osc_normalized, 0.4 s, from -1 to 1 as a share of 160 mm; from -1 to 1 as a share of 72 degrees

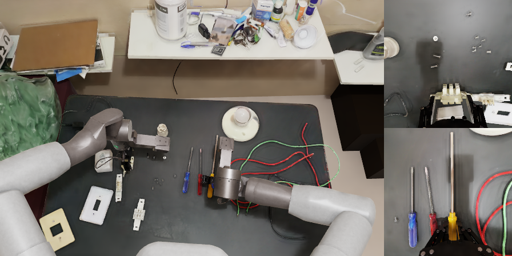R 388 -99 18, 30 11 -95, -17 -97 -17, 16. L 462 182 62, 0 0 -100, -100 6 0, 62. Camera 48 -16 1198, 42 -1 -91, -2 -100 0

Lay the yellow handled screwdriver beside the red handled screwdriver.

[0.002, 0.003, 0.004, 0.000, 0.000, 0.000, 0.24, 0.000, 0.000, 0.000, 0.000, 0.000, 0.000, -0.77]
